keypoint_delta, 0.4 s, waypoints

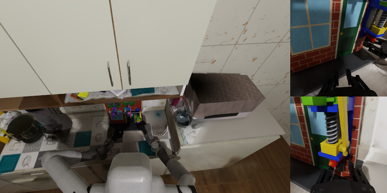R -28 1148 657, -49 0 87, 87 0 49, 32. L -176 1152 580, 42 27 87, 91 -16 -39, 18. Camera 1231, 2 77 63, 100 -2 0

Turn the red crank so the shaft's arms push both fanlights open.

R495500506511500507492500496 L500500500496501502504499498
